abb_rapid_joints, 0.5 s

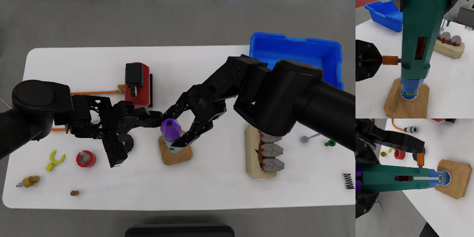R joints -95 -33 105 -83 132 -3 -65, 428 20 249, -37 58 -72, -85 -53 1, 46. L joints 89 140 60 -75 -5 -36 -10, 493 48 149, 13 -73 -67, -37 59 -72, 0. Camera 302 -1 849, 27 1 -96, 0 -100 -1
T_ROB_R: MoveAbsJ [-95.0,-32.9,105.3,-83.5,131.6,-3.4,-64.8], vmax, fine, tool0;
T_ROB_R: g_MoveTo 45.9;
T_ROB_L: MoveAbsJ [89.1,140.3,59.9,-74.6,-5.2,-35.6,-10.4], vmax, fine, tool0;
T_ROB_L: g_MoveTo 0.0;

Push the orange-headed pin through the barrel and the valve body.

T_ROB_R: g_MoveTo 35.1;
T_ROB_L: MoveAbsJ [88.5,139.1,59.8,-78.2,-5.4,-33.4,-11.0], vmax, fine, tool0;
